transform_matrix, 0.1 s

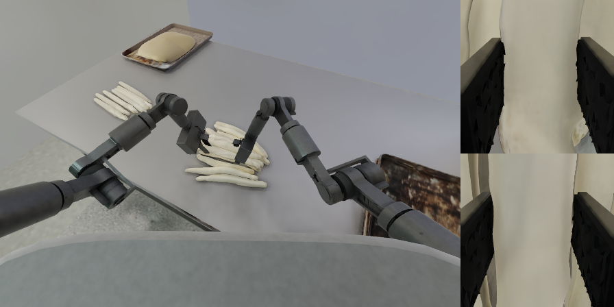R 574 -25 75, 3 26 -96, 94 -33 -6, 32. L 630 124 74, 7 -36 -93, -97 21 -16, 28. Base. Camera 63 -2 808, 59 2 -81, 1 -100 -1
right matrix: 0.334 0.942 0.035 0.574 0.906 -0.331 0.263 -0.025 0.259 -0.056 -0.964 0.075; gripper: 0.032
left matrix: -0.247 -0.966 0.074 0.630 -0.910 0.205 -0.359 0.124 0.332 -0.156 -0.930 0.074; gripper: 0.028
base: 0.000 0.000 0.000

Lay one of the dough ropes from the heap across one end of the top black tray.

right matrix: 0.317 0.947 0.042 0.578 0.913 -0.317 0.256 -0.029 0.256 -0.042 -0.966 0.085; gripper: 0.029
left matrix: -0.246 -0.964 0.100 0.634 -0.910 0.195 -0.366 0.120 0.333 -0.181 -0.925 0.088; gripper: 0.025
